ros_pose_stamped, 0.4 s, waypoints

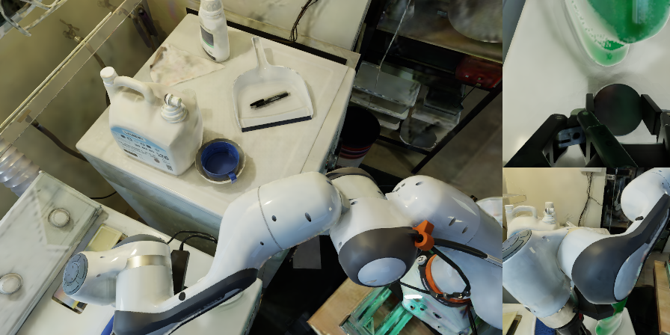R 400 537 80, -26 -25 -93, -68 73 -1, 49. Camera 222 453 969, 35 -30 -89, -65 -76 0
pose: {position: {x: 0.4001, y: 0.5369, z: 0.0802}, orientation: {x: 0.359, y: -0.915, z: 0.069, w: 0.168}}
gripper: {position: 0.0495}

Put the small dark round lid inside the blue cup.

pose: {position: {x: 0.4720, y: 0.4967, z: 0.1507}, orientation: {x: 0.316, y: -0.937, z: 0.048, w: 0.144}}
gripper: {position: 0.0098}
